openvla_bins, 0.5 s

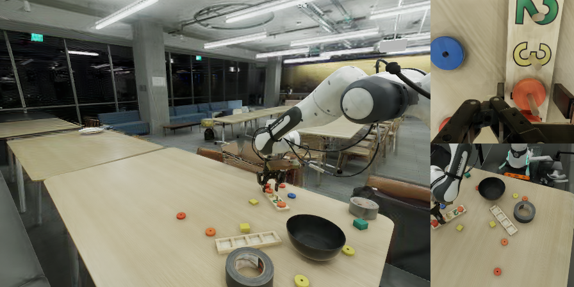R 264 223 1004, 1 96 27, -99 5 -16, 56. Camera 508, -1 -96 -26

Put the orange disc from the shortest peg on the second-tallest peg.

131 88 91 128 130 129 169
